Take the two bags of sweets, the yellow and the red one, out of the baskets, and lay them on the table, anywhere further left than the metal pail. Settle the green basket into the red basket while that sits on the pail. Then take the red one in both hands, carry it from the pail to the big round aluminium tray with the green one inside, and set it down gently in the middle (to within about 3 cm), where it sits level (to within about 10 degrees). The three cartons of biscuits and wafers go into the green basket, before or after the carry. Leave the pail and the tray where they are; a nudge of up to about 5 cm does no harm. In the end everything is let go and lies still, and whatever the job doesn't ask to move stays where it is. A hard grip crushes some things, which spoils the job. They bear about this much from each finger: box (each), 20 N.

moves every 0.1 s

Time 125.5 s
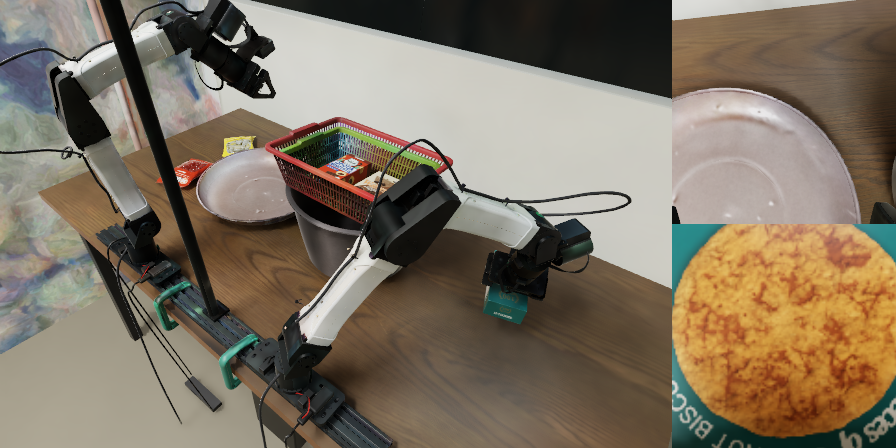C540 R591671402515588546593504462072 L458604496553569550568500427059

R481421511501505493500
R482411513501505490500
R492427509502504489500
R492428507502504489500
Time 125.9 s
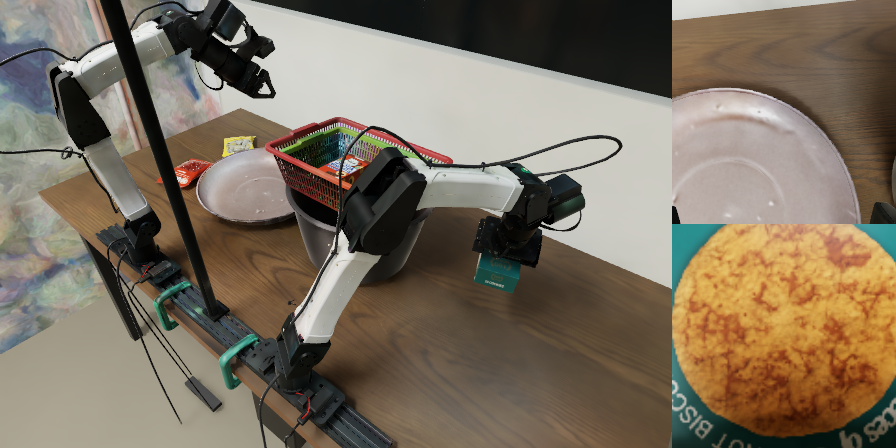C540 R585652406517587546592503460072 L458604496553569550568500427059

R487429505501505492500
R481420508501505492500
R488431508502504489500
R487428507503504488500
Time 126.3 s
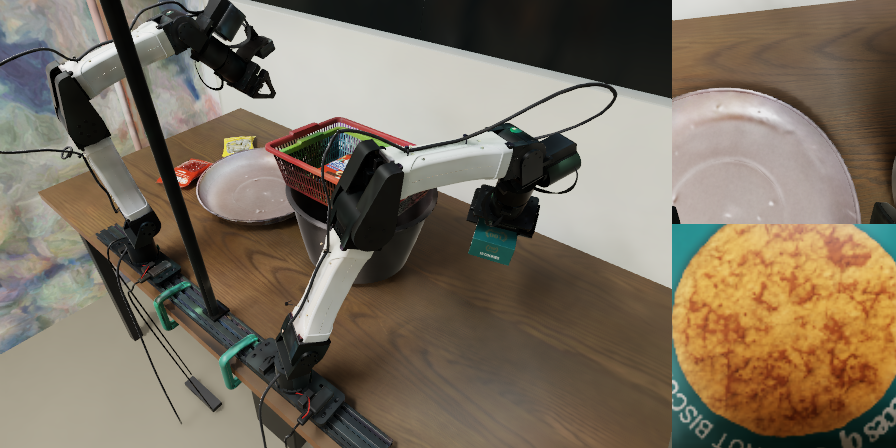C540 R579636409519587545591502458072 L458604496553569550568500427059

R479429507502505491500
R473423511502506491500
R467422517503507489500
R462425519503508489500
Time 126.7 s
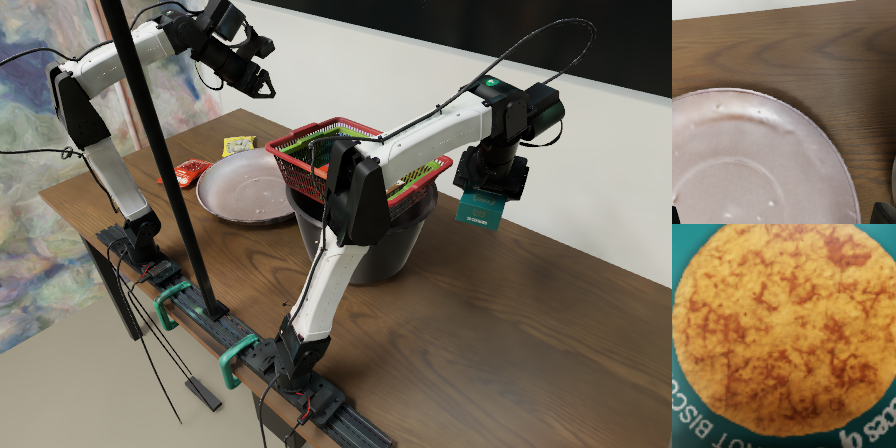C540 R570618415522587544590500455072 L458604496553569550568500427059

R461438517503509491500
R465449514503509491500
R468458510503510493500
R478467503502509493500
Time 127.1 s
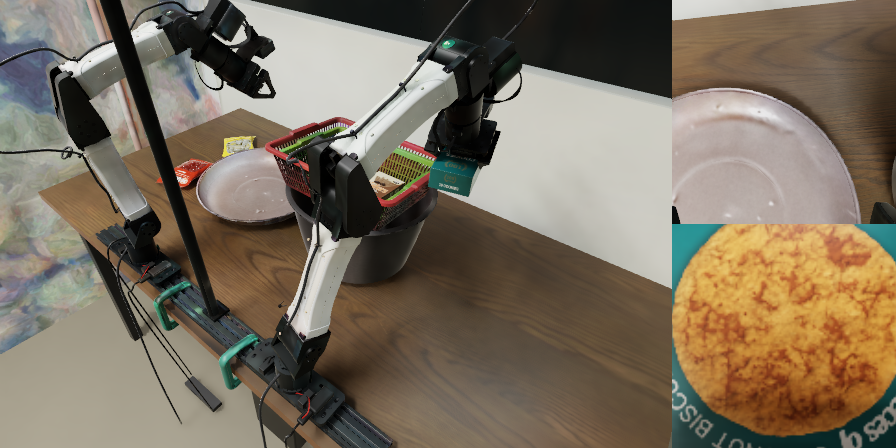C540 R558607424526586545588498452072 L458604496553569550568500427059

R476469504503509493500
R472471506502509494500
R464470510502509494500
R474471505504508493500
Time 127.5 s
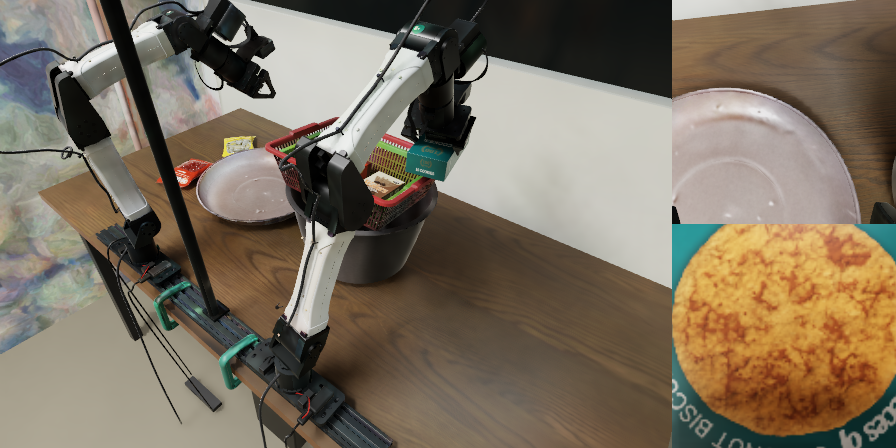C540 R548604431527586543587498450072 L458604496553569550568500427059

R475479503503509494500
R473484503502510495500
R466489508501510496500
R476491503501509496500
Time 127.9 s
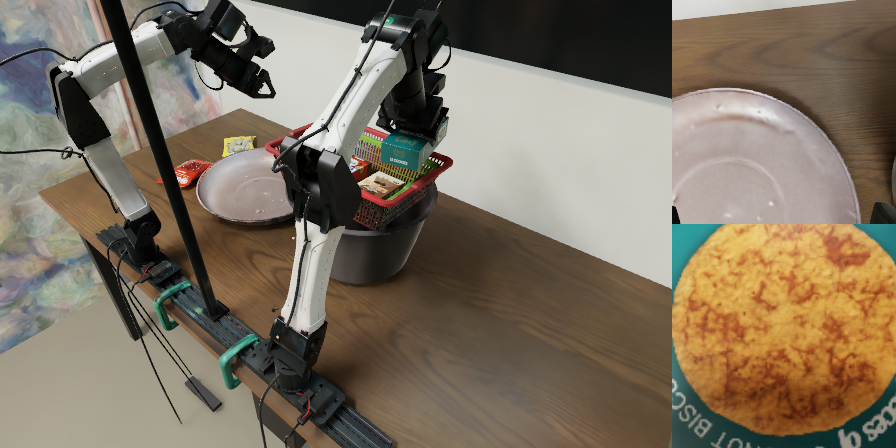C540 R537603437528586542585498447072 L458604496553569550568500427059

R481499500500510497500
R481506499499511498500
R474510503499510499500
R481504499500508498500
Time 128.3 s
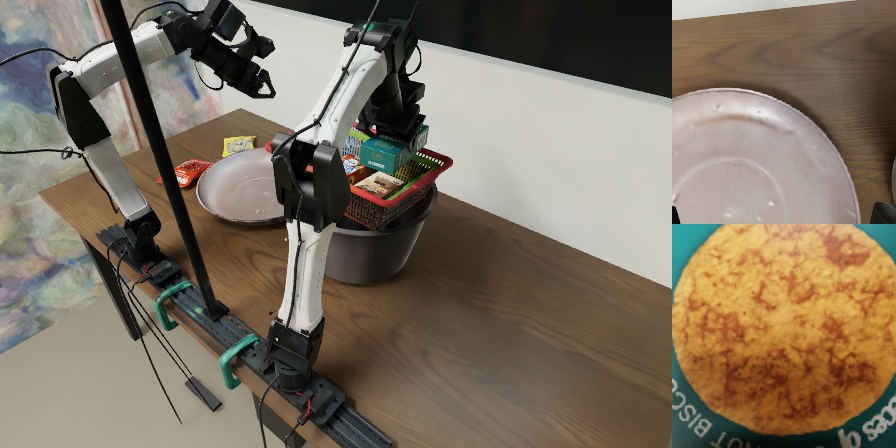C540 R529610441526589536582499443072 L458604496553569550568500427059

R486507497500509498500
R488512496500509499500
R485518497500508500500
R489512496500507499500
